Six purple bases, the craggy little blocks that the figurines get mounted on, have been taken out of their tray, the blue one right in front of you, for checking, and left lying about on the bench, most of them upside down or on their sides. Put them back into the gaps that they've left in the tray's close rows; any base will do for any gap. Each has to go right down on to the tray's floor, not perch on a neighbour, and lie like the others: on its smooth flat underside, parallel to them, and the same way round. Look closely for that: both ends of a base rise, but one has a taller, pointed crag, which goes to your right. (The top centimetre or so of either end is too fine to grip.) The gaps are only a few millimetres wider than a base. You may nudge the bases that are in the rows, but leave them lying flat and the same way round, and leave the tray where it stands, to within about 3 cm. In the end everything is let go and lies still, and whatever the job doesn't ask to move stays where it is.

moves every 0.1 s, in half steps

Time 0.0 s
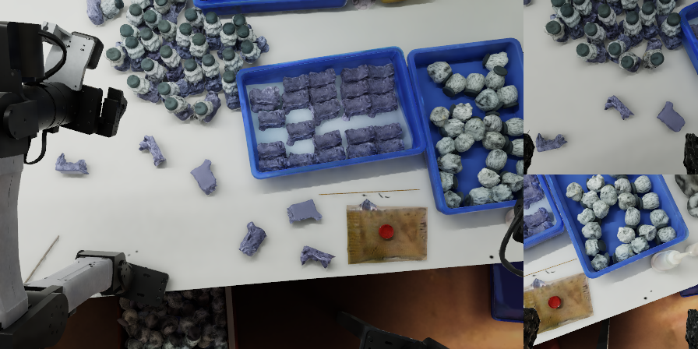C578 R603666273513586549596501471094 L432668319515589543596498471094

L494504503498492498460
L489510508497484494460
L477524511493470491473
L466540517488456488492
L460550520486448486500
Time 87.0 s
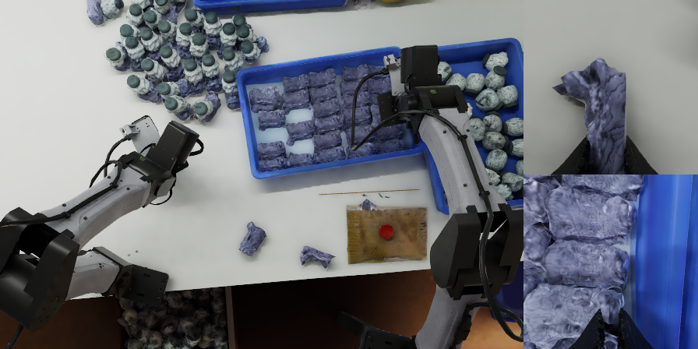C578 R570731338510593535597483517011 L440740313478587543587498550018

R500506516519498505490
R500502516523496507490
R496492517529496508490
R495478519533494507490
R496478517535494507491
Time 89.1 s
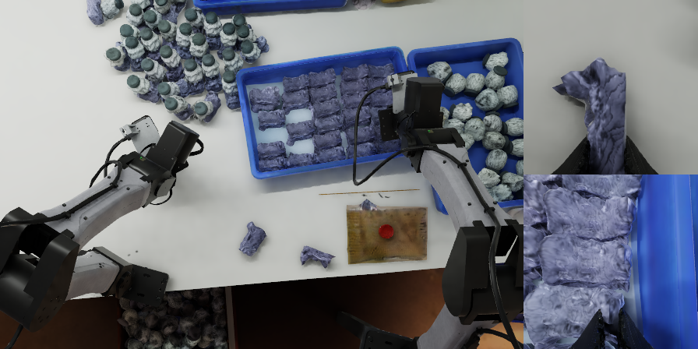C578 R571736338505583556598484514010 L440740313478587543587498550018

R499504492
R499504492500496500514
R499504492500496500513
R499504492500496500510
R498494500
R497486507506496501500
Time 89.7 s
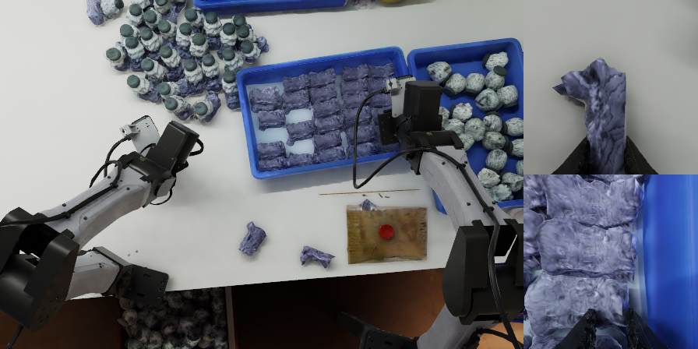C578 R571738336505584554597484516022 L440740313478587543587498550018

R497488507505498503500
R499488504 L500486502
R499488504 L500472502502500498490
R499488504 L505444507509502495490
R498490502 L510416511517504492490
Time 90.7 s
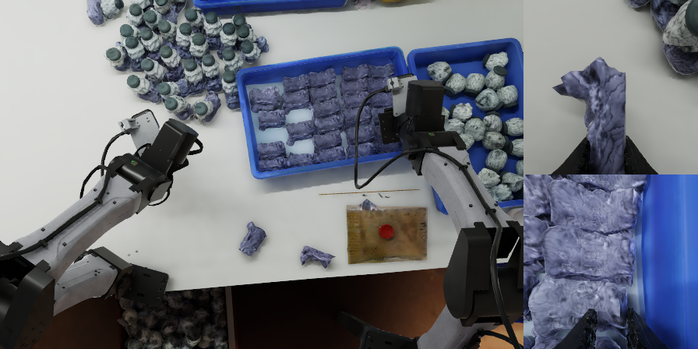C578 R571736337504583556597485516022 L444730313483585549592495540018

L538470484498544529490
L534470483498544531490
L530474482499544533490
L529474480499544535490
L529476480499544535490
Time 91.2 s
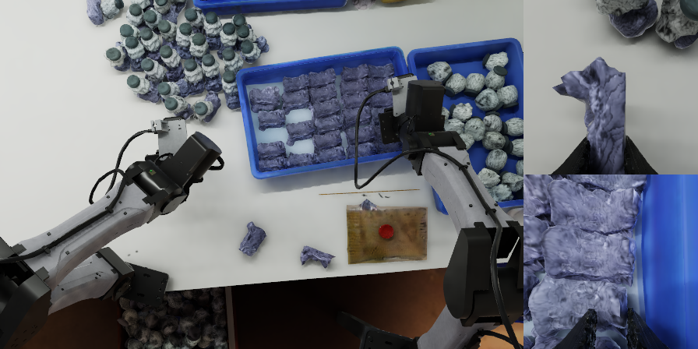C578 R571736337504583556597485516022 L452727310486585551599508514018

L529476478499544536490
R498488502504500497500 L527478478499544536490
R497476505506500497500 L525480476499544538490
R495448507512500498500 L521480477499544538490
R491422509518500499500 L521480477501542538490
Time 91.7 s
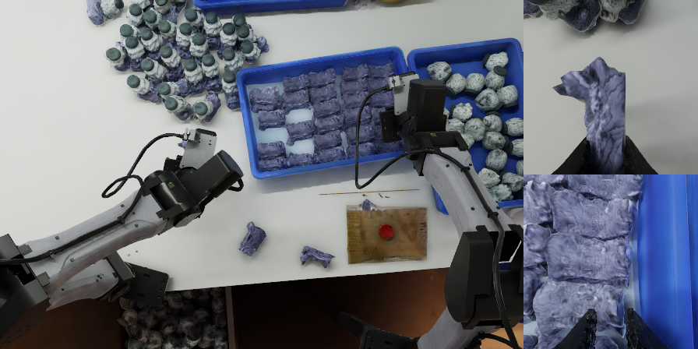C578 R571734337504582557597484516022 L460724306488583554596525484018

R493432507516500498500 L512482484502530530490
R495430505516500500500 L510482484502530528490
R494432501516500500500 L512480482504532530490
R494446499512500498500 L512482484504528526490
R483446492508500503500 L516480482504532528490
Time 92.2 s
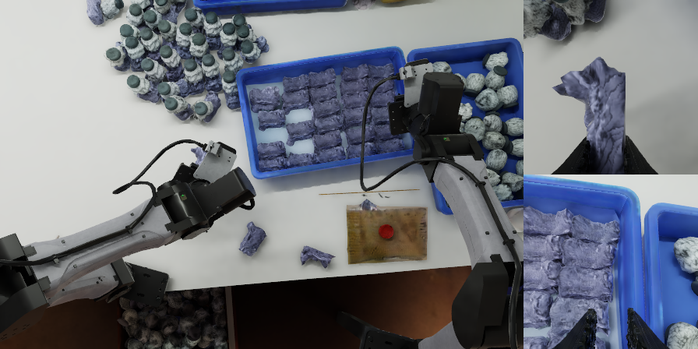C578 R571717339503573568598483514022 L466723302489582556585537462018

R474450486505498507500 L516478482505534532490
R445472471492494515510 L519478477507538533490
R419490459481490521510 L519478477507538533490
R415504460477490521506 L510480482506530529490
R411504458473490524500 L508480485506528527490
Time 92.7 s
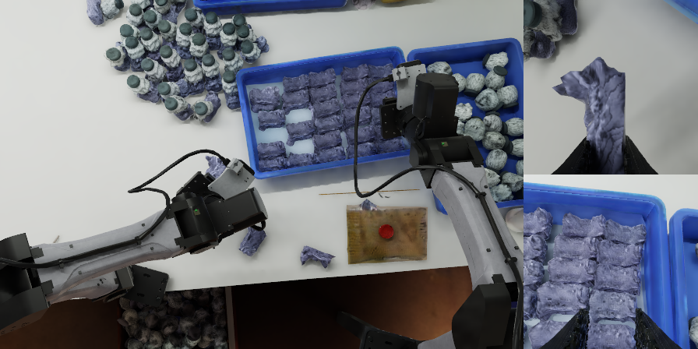C578 R562712334494576565598492518032 L471721297491580559568548445018

R413500456471490524500 L508478485508528527490
R408498452469490525500 L510478482508530527490
R403498445467490525500 L509478480508530529490
R404502437465490525500 L509478480510530529490
R408504434463490523500 L509478480510530529490
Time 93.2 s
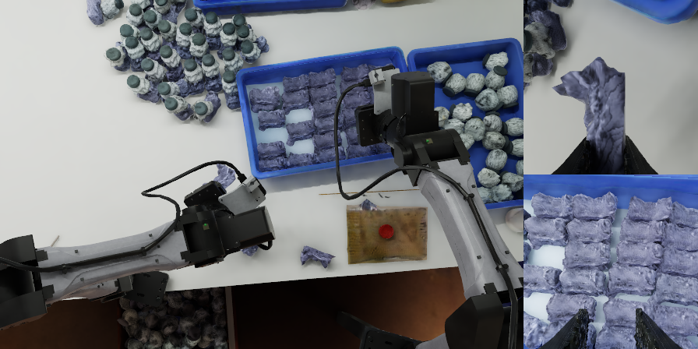C578 R546710327479582553597509524032 L475719292493579561550556434018

R413502430461492522500 L507478481510530529490
R415498427460492520500 L508476483510530527490
R416500423458492520500 L508478483510530527490
R419502417456492518500 L507476481512530527490
R423502412454494517500 L507476481512530529490
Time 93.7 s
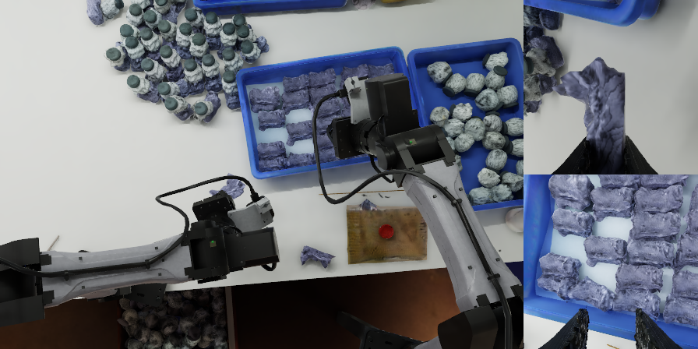C578 R531706316466587537593525526032 L479717288496577564529562427018

R427502411454494515500 L507476481512530529490
R430500407451494513500 L507476481514530528490
R434500404451496511500 L505476481514530528490
R438500404449496509500 L505476481514530528490
R439498400449496507500 L505474481514530526490
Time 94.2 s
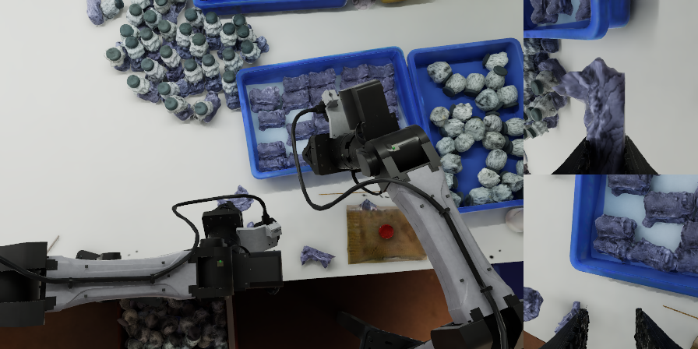C578 R519701302457588518589539523032 L483715282499574567507567426018

R443496399447496508500 L505474481516532526490
R445498399446496506500 L505474479516532526490
R447502400448498503500 L505474479516532528490
R453506410450498501500 L505472481516528526490
R458510417454498501500 L504474483516526524490
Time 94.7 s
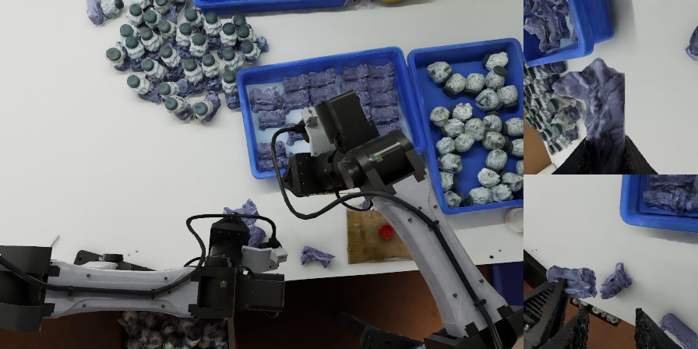C578 R509695288451587501586548517032 L486712277504572569485569429018

R466512434462498499500 L501478490515520520490
R470522446465498497500 L499480490515518518490
R471526452471498496500 L499480492514516516490
R472528458473498496500 L499480492514514514490
R475530463475496495500 L499480494512512512490
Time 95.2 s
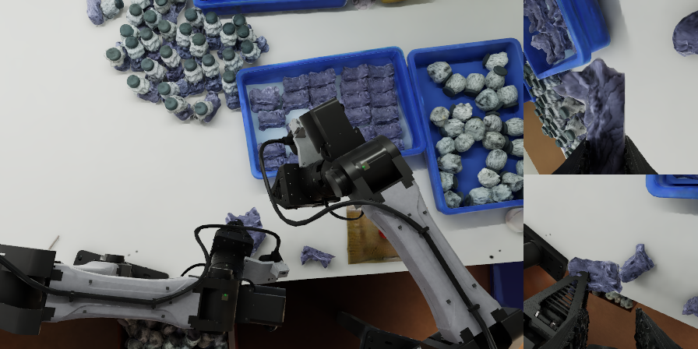C578 R504694282449586493585551514032 L487711274507570571474570433018

R479532465477496495500 L499480496512512512490
R481534468477498493500 L498480498512510510490
R483540468479496493500 L499482496512510510490
R485546468479496491500 L499482494511508508490
R490548469479496491500 L499482496511508507490
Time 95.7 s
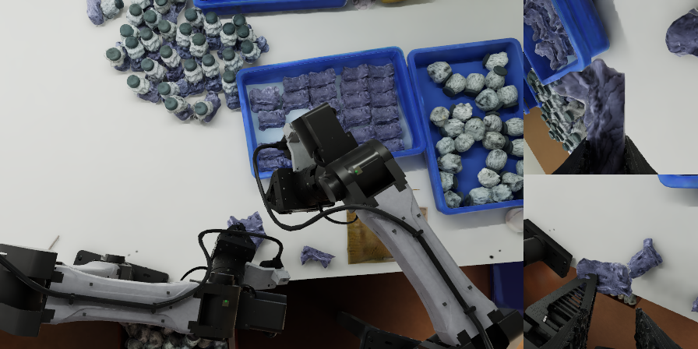C578 R502694280449585492584552514032 L488711272508570571469570435018

R492546473480496491500 L498484500511506507490
R493542477481496493500 L496484503511504507490
R493538481483496492500 L496484503511504505490
R493538481483496492500 L494486503511504505490
R493538481483496492500 L494486503511502505490
